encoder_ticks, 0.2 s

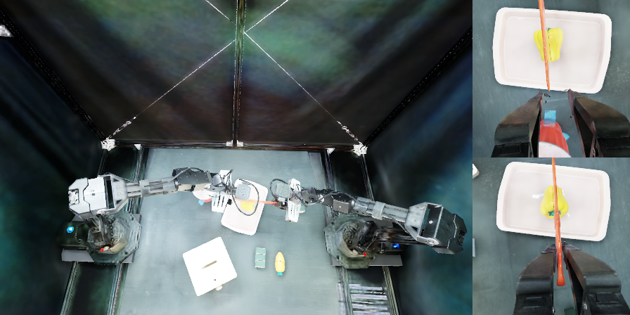R joints -31 -20 54 39 20 -53, 121 -155 121, 11 64 -76, 99 -16 0, 4. L joints 19 13 8 -8 47 33, 138 11 128, 1 -38 -92, -98 17 -9, 26. Camera -163 7 1121, 43 -1 -90, 1 -100 2
1700,1819,2663,2496,2280,1446,4,2264,2193,2145,1961,2582,2426,26

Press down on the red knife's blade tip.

1705,1820,2670,2519,2267,1429,0,2298,2257,2080,1892,2625,2474,26
